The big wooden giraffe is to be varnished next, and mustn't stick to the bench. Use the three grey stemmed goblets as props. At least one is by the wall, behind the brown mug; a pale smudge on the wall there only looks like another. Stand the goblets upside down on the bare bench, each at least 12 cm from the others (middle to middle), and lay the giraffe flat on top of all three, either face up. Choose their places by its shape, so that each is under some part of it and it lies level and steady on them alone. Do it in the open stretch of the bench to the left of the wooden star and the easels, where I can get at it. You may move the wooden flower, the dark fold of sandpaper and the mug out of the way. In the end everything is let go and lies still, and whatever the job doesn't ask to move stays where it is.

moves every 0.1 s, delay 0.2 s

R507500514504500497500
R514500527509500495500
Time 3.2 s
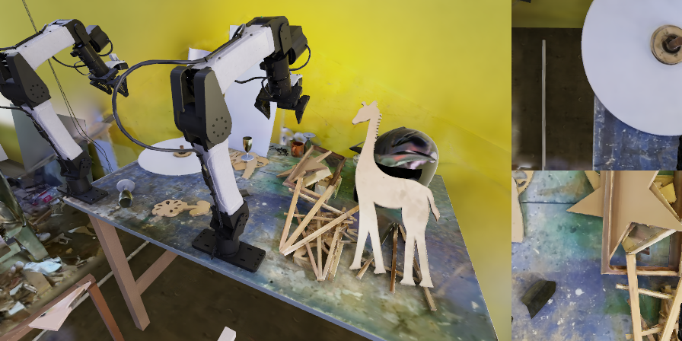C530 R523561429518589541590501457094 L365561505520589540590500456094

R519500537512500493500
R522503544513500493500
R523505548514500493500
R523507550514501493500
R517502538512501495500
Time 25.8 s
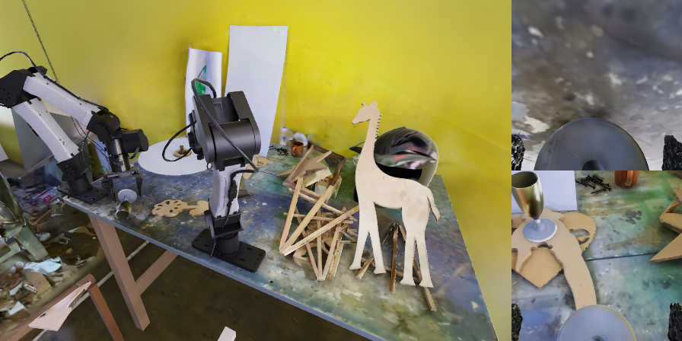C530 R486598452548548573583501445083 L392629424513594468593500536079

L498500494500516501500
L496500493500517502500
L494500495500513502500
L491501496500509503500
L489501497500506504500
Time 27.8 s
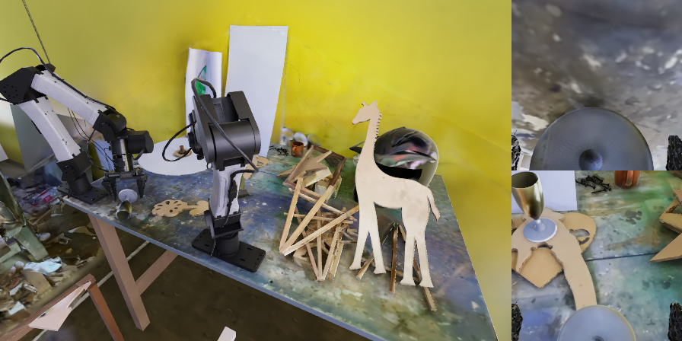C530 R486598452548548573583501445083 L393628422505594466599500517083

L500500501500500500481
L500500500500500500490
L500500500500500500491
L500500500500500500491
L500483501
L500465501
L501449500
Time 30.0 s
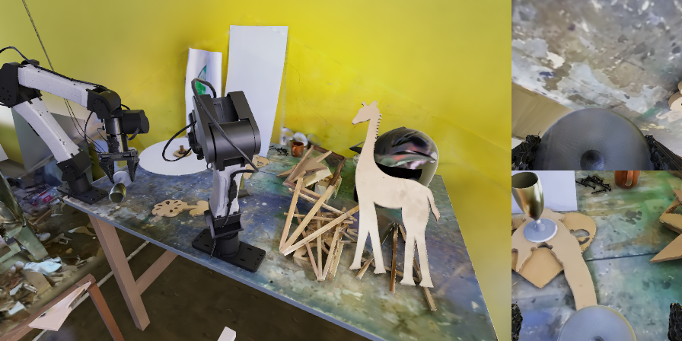C530 R486598452548548574583501445083 L393611423505594466599501517057

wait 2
R507497491493497502500 L506501510508501500490
R513493482486494503500 L511501520516503500490
R519484474482492505500 L518500525521504500490
R517483469479489506500 L520503528523504501490
R514490467477487506500 L519504528522504502490
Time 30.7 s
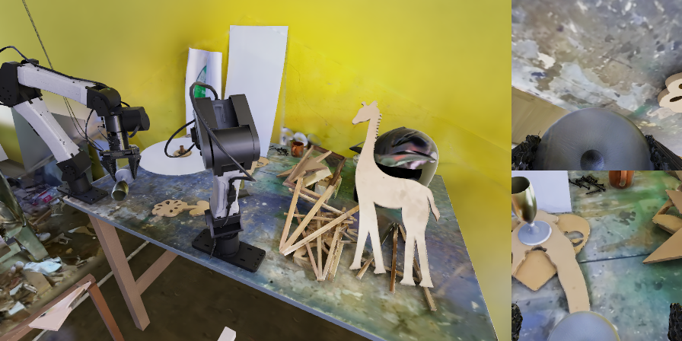C530 R490594450547550572583503444083 L396609424507595471599497516057

R511495465474486506507 L519504529523504502490
R509496465474484507507 L519503530523504502490
R507494466475484508500 L519502529523504502490
R507490468478485508500 L519502529523504502490
R506488471480486508500 L519501528522504502490
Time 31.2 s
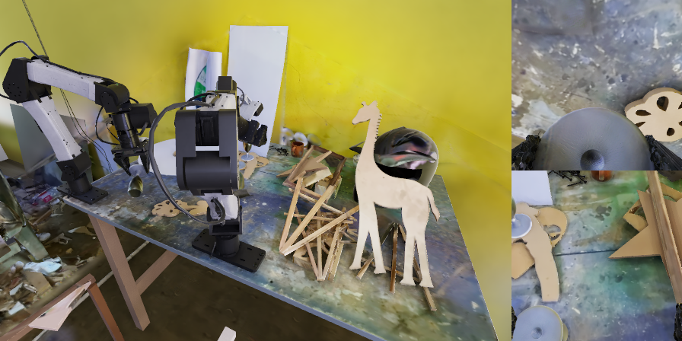C530 R501580442540565565585501447090 L405608431508599493599493509057

R506488474482487509500 L519501527522504502490
R500498480484488508500 L513502523519503502490
R501498483485489508500 L517501526521503502490
R505494484486491507500 L521500530525504501490
R506492488489493506500 L521500528523504501490
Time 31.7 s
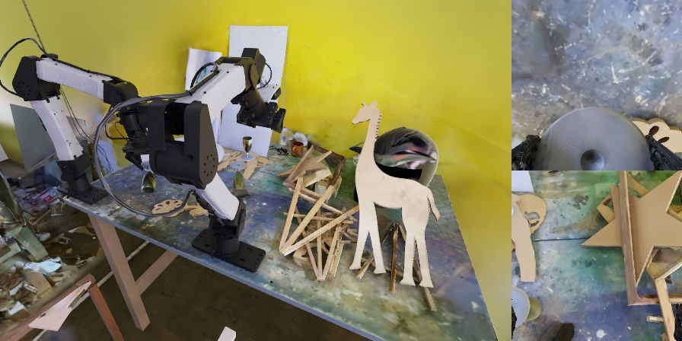C530 R511569433534574558587499451090 L412606438508599512600491503057

R497501491492493506500 L524498530525504501490
R488512494493491506500 L529496532527505500490
R487514496494492506500 L535495535530506500490
R489511498495494505500 L536494536532506500490
R490511498495495505500 L539493537533506498490
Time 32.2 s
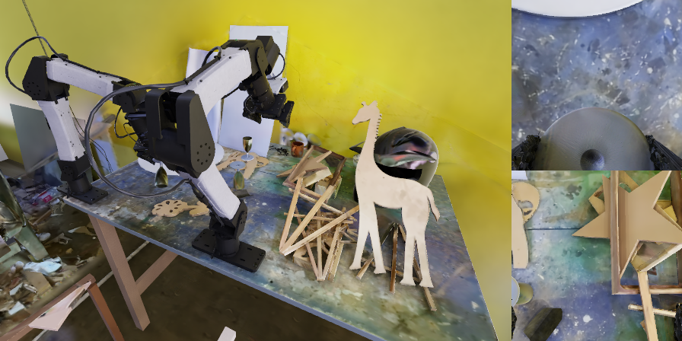C530 R515564430531579554588497453090 L421605445510594533600491496057

R491510498496496505500 L541491536533507497490
R492509499496497504500 L543490537534506496490
R495506500497498503500 L545489538534506496490
R497504500 L546488537534506495490
R499502500 L546487536534505495490
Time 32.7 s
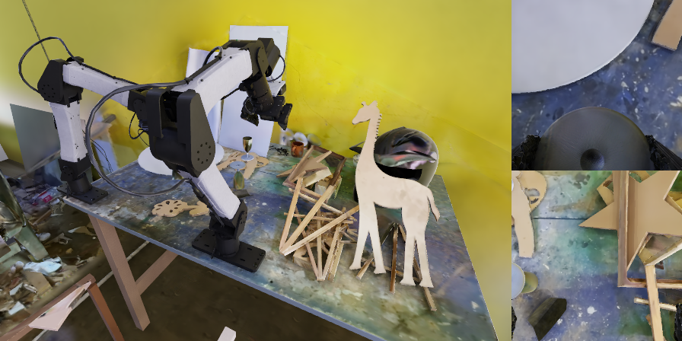C530 R513566430526581552590499456090 L432603455513579559599495485057

L545489533532505495490
L545491532530504494490
L533493526523502495490
L524502524519500495490
L517509521516499496490
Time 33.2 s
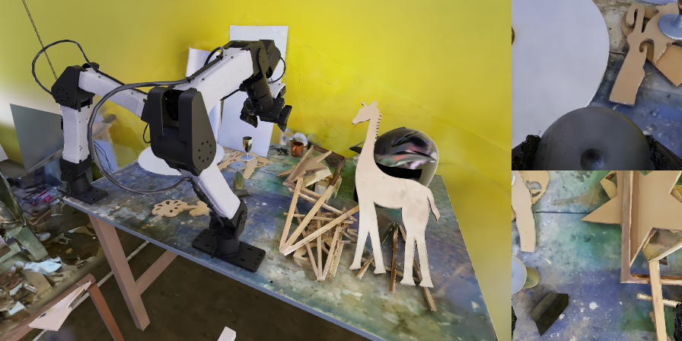C530 R513567430524583551590500457090 L446601463521559578596500474057

L513517520515498497490
L507520518513497499490
L503520514511497500490
L501517512509496499490
L499516511508496499490
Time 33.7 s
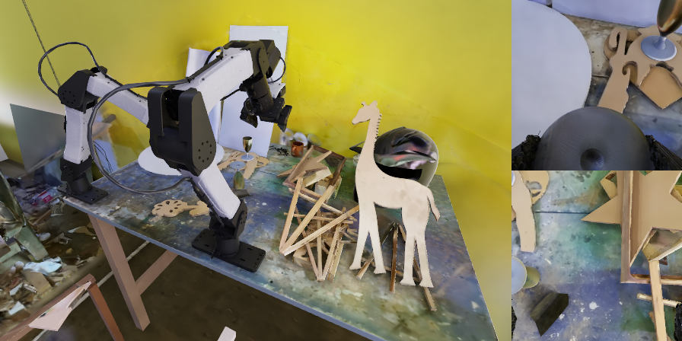C530 R513567430524583551590500457090 L452603467526550583596500471057

L497518511508496500490
L496519511508496501490
L496519511507496501490
L496518511507496501490
L495515511507496500490
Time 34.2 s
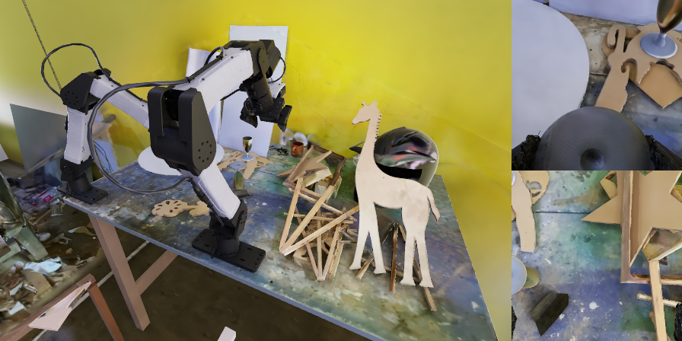C530 R513567430524583551590500457090 L453606467526549583596500470057

L495513511507496500490
L495512511507496500490
L496511511507496500490
L496511511507496500490
L495511511507496501490
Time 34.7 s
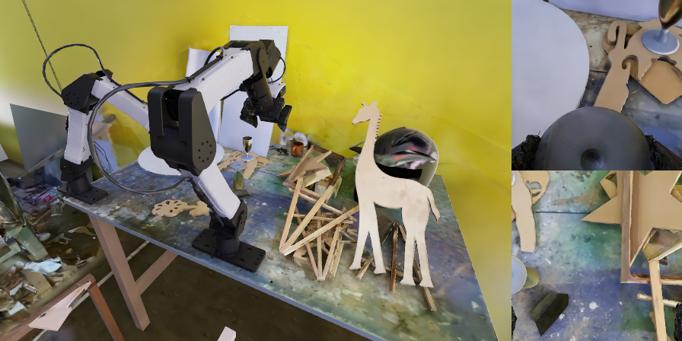C530 R513567430524583551590500457090 L453608467526549583596500470057

L496509510506497501490
L498503507505498500490
L500497504503498498490
L501497501
hold
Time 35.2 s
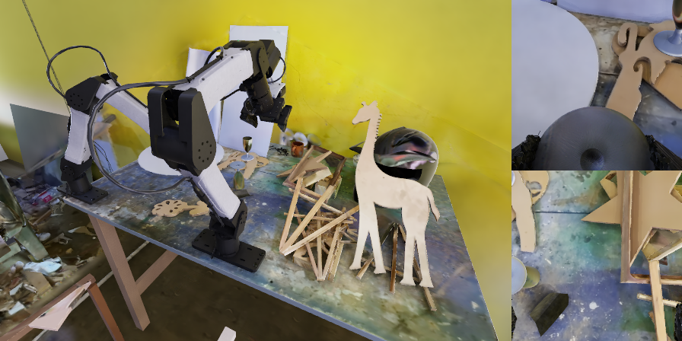C530 R513567430524583551590500457090 L452611470523545586596502473057

hold
hold
hold
hold
L501499499500500499532
L501499499500500500532
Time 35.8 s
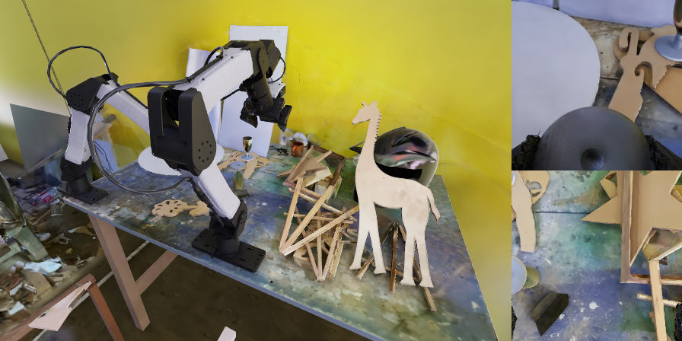C530 R513567430524583551590500457090 L452611470522544587596503474057

L501499499500500500521
hold
hold
hold
hold
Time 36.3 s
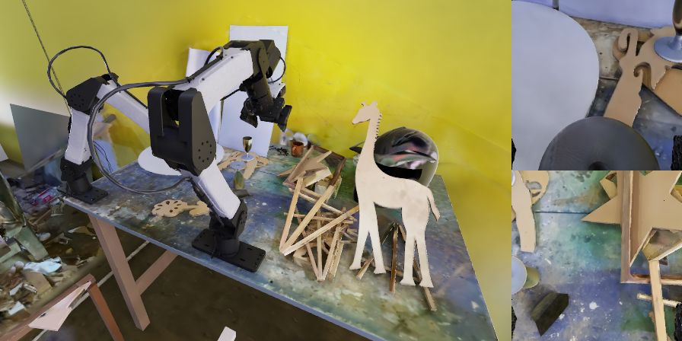C530 R513567430524583551590500457090 L452611470523544587597502474088

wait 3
R499500516505499498500 L496489500500500502500
R498500531510498497500 L494478501500500504500
R498502533511498497500 L493476501500500505500
R497509536510498497500 L489469501498502503500
R496512540510497497500 L484464502496504502500
R493514546511496497500 L482457502494506501500
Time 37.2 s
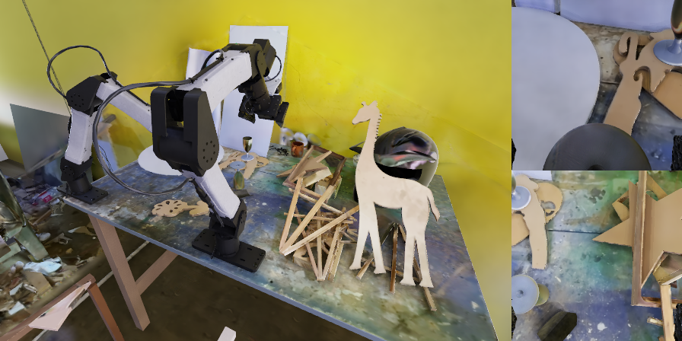C530 R511566437524577559592501461090 L452608470521544587596505474088

R497512538509498498500 L483464502494506501500
R496517539507498498500 L472478505492508505500
R494521540507497498500 L461492506490510510500
R490526543506495498500 L455495507488512511500
R490528544506495499500 L455489507488512509500
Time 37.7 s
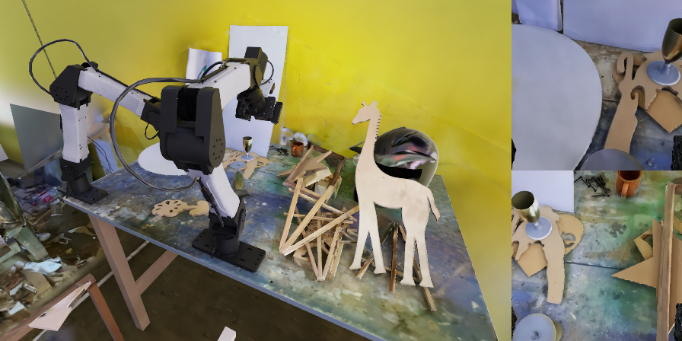C530 R507568450522569569595502469090 L447595471525547584595502470088

R490525544507496499500 L456488506488512508500
R489524543508496499500 L454491504488513509500
R492519533506498499500 L465497501490511508500
R493522531505498499500 L464499500490511508500
R491527531503497499500 L462500499490512509500
